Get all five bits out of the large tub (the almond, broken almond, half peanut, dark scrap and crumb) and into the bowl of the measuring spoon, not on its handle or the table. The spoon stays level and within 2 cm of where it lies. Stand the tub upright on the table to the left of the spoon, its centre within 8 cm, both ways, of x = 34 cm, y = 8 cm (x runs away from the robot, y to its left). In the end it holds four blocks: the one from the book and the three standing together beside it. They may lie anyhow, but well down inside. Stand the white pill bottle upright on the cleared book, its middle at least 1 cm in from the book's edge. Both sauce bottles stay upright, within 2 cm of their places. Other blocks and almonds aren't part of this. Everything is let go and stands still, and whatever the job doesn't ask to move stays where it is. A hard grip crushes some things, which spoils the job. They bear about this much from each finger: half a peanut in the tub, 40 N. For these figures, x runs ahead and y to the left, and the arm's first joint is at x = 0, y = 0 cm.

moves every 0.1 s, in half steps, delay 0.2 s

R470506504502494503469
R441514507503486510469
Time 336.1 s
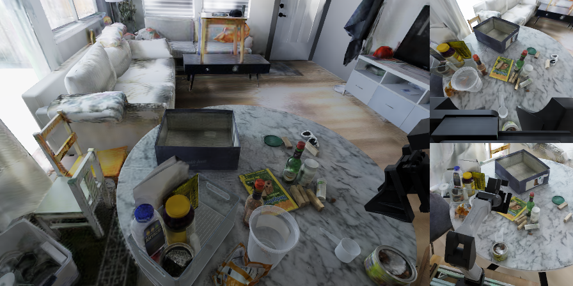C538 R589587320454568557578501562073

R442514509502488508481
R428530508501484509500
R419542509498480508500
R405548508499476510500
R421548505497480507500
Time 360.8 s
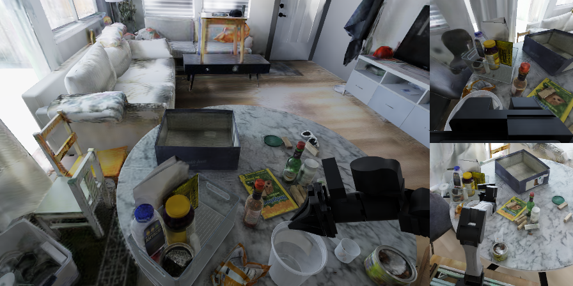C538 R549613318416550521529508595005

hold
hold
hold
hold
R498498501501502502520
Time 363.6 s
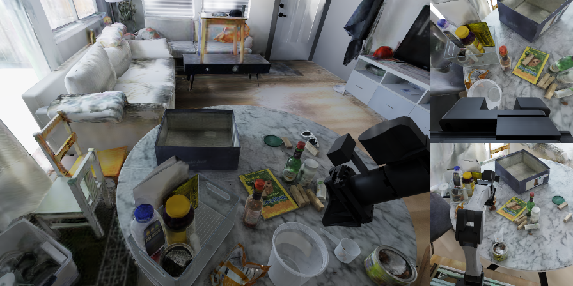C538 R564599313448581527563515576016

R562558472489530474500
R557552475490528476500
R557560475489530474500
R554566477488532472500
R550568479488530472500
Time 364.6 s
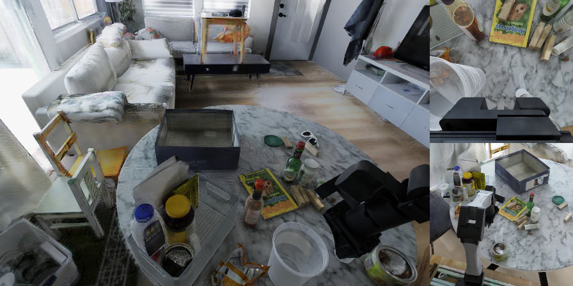C538 R581624306483596521586505551016

R513532499501510490500
R512530500503508493500
R510534501504506495500
R508534502504506495500
R505532504505504497500
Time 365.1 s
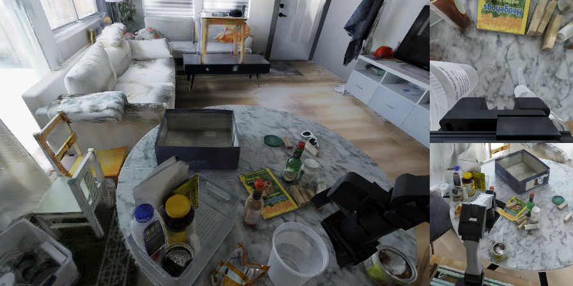C538 R584630304490598517589501546016

R501528506506504499500
R501528506506504499500
R501526506505504497500
R503520505505504497500
R505516504505504497500
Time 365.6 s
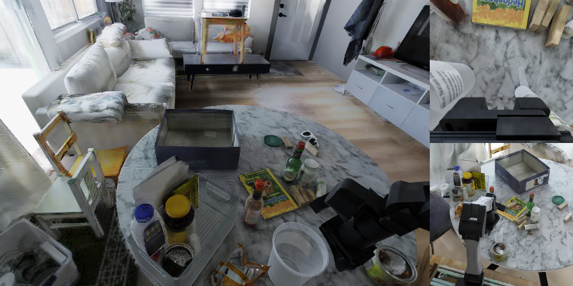C538 R584634304491598517589501545016

R505512504505504497500
R505510504503504498500
R505510504503504498500
R504510502503504498500
R505508501
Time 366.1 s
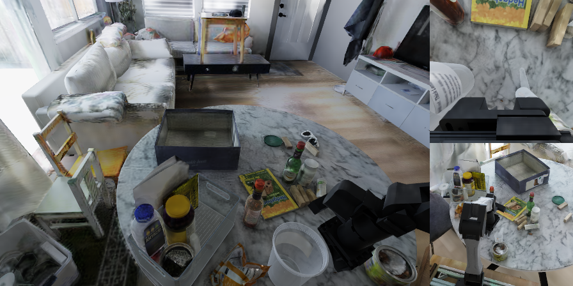C538 R584635304491598517589501545016

R504506500
hold
hold
hold
hold
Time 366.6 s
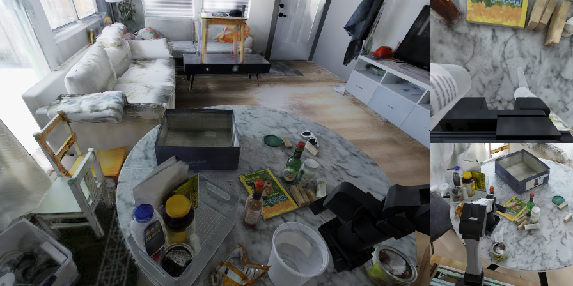C538 R585637304492598519590499543016

hold
R500504500
R501510497499500498500
R499516498496500498500
R501522497495500496500
R499522498495500496500
R496518498
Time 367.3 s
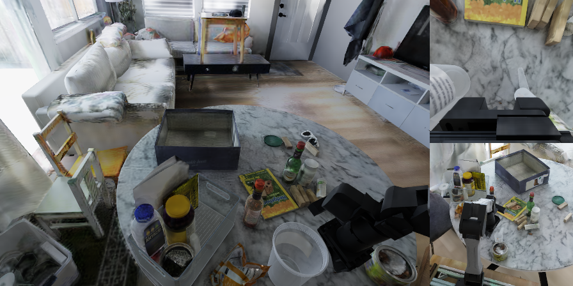C538 R585638304493598518590498543016

R496512500497500499500
R496512500
R496516500496500500500
R496514500
R496510498
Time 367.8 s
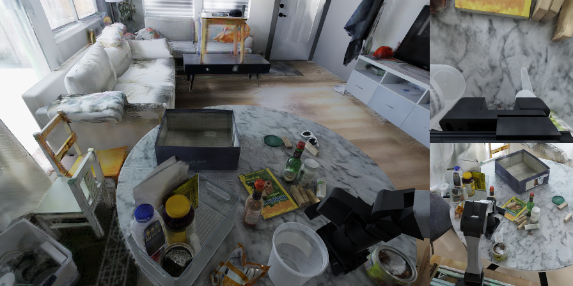C538 R585642304495599516590497543016

R493504497
R493506497
R495506499
R495506499
R495504499
R493506497
R493506497
R493504497
R495504499
R495504499
R495506499
R493506497
R493506497497498502495
R493506497497498502495
R496504498498498501494
R499504498497498499495
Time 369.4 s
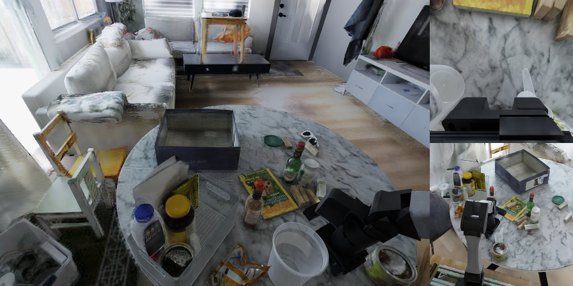C538 R585643304495599515590498543011

R499504498497498499495
R500504500497498499495
R499504498497498499495
R499504498497498499495
R499504498497498499506
R499504498
R499504498
R499504498
R499504498
R499504498
R499504498
R499504498
R499504498
R499504498
R499504498
R499504498
R499504498
R499486498502498503500
R499466498506498510500
R501438497505498509500
R501410497505498509500
R511390510501498506500
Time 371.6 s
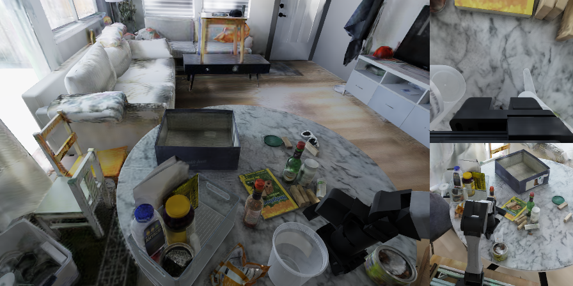C538 R584643304495599516590498543005

R517378525499498503500
R536400541497498502500
R553428543495498499500
R554454524492496498500
R540472513492492498500
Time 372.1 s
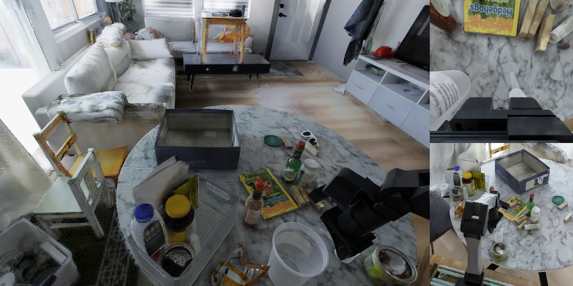C538 R587631310495598517591498541005

R524482509494490501500
R516490511495492503500
R514494512495494503500
R509496511495494503500
R502496508496494505500
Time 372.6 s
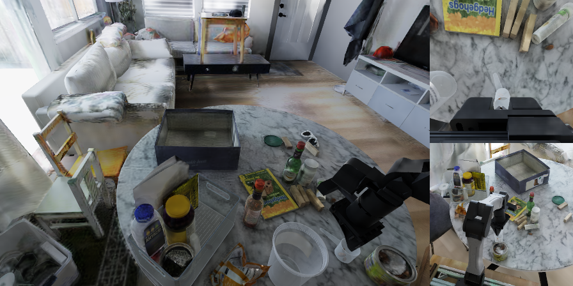C538 R595631314498599514591496542004

R498496504497496507500
R493498504497496507500
R493500504497498507500
R493502504499498505500
R493496504500498507500
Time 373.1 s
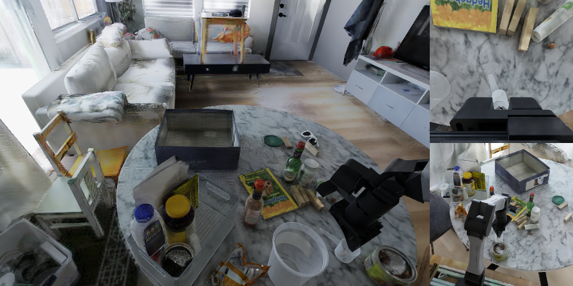C538 R596633314500599511590495543004

R495490503500498507500
R496490500500498507500
R496490500500498507500
R496490500500498507500
R497490499499498505500
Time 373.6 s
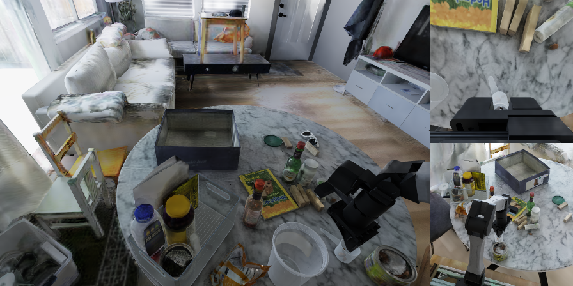C538 R596635315500599511590495543004

R499490498
R499490498
R499490498
R500490500
R500490500
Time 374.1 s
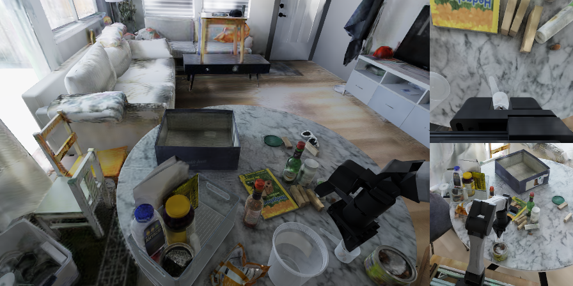C538 R596635315498600510590497543004

R500490500
R500490500
R500490500501500502514
R500490500501500502507
R502492499
R502496499500500500494
hold
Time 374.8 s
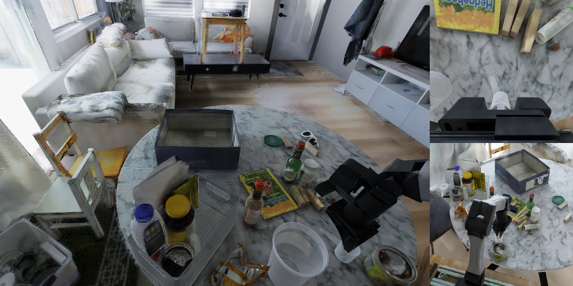C538 R595634315497599510590498544012

hold
hold
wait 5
R502472499509500507500
R504442495517500513500
R501440525529504518500
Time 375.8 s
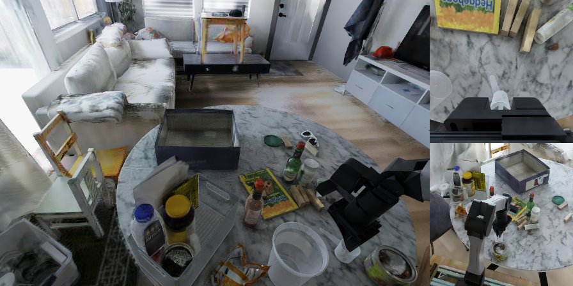C538 R596633315497599510590498544011

R498456555539508519500
R494488583541512515520
R491510598545514513520
R491510582537512508511
R490504592543512509500
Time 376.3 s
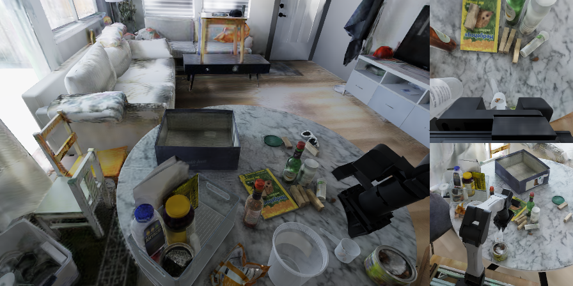C538 R595623321486595528591502540026

R487500603548514511500
R493500586540512509500
R494500587540514509500
R492500584540514509500
R494506580539514507500
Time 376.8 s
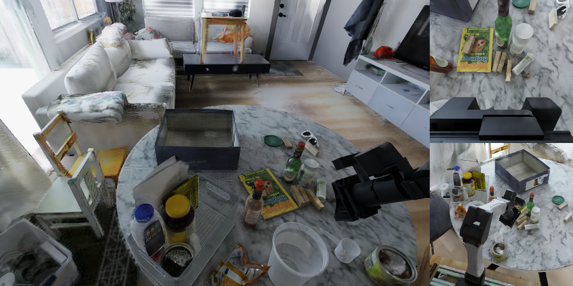C538 R593624334481586547594501535031

R498508567531512505500
R499516557527512502500
R500524547524512502500
R504534537522510501500
R505538532518510499500
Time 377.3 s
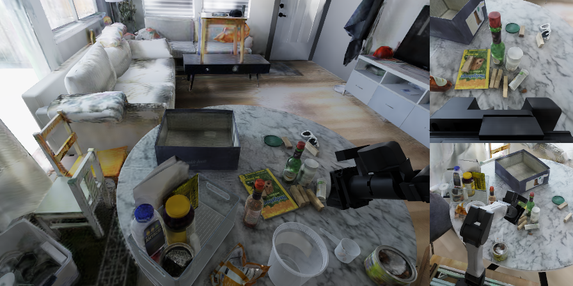C538 R591623344478575562595502531031

R503536533516510500500
R503534533516510500500
R504534530516510500500
R508536525512510497500
R508532521508510498500
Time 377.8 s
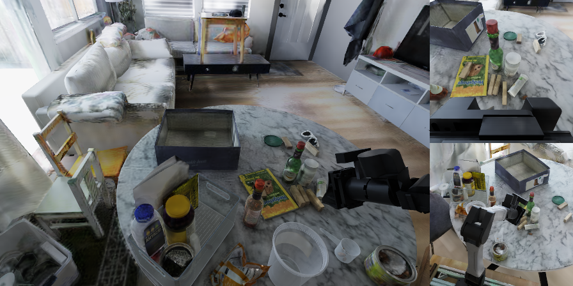C538 R591625348477568570596502529031

R508528516505508497500
R510526513504508495500
R512530509501508495500
R513532506501508495500
R512532504500508493500
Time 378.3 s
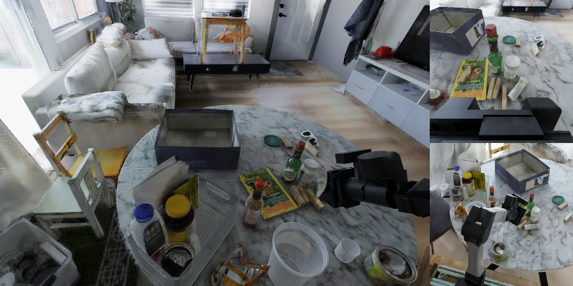C538 R590626350477565573596503528031

R511530503499506494500
R507516503
hold
R499496503
hold
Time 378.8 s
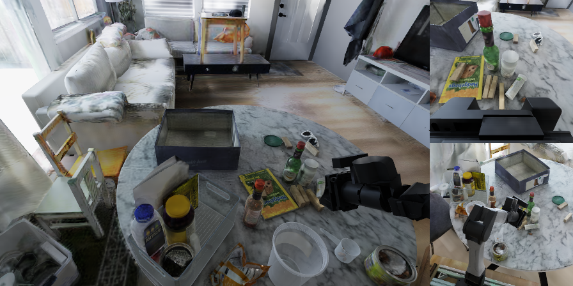C538 R592630351481566573597500526031

hold
hold
hold
R501516502
R502530508496500500500
R502532508
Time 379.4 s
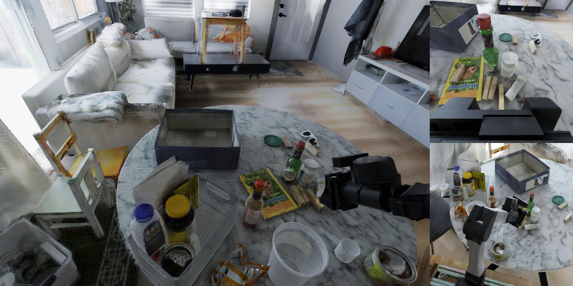C538 R592630351481565574597500525031

R500536507
R494528506497498499500
R490522506
R491522505
R491518505498496501500
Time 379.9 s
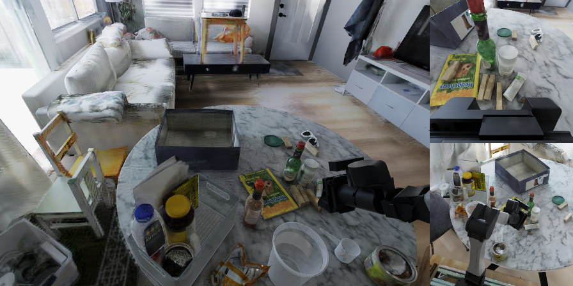C538 R593636352483567573597499524031

R491518505
R493520504
R493518504
R495512503
R494506501
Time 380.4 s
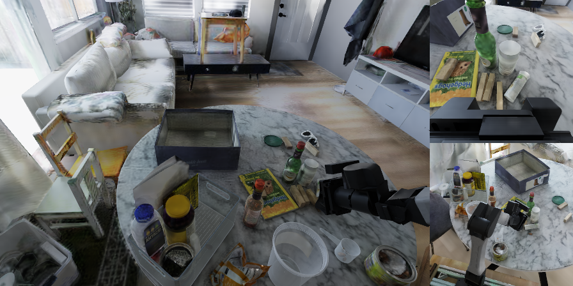C538 R593639353483567572597499524031

R496504500
R495504499
R495504499
R495506499
R496506498
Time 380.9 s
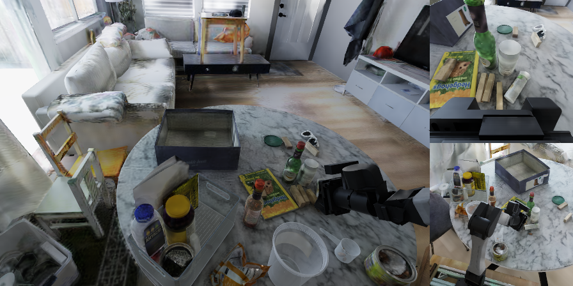C538 R592640354483567573597499524031

R497502499
hold
hold
hold
hold
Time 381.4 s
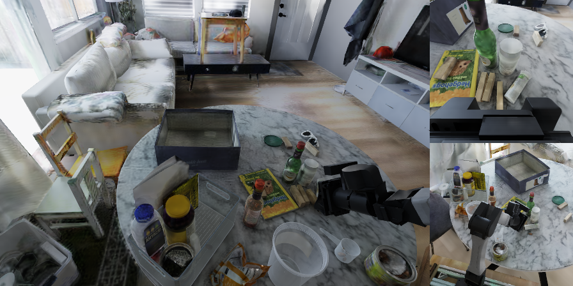C538 R592641353482567572597499525031

R498498501498500501476
R498498501498500501476
R500498500500500500489
hold
hold
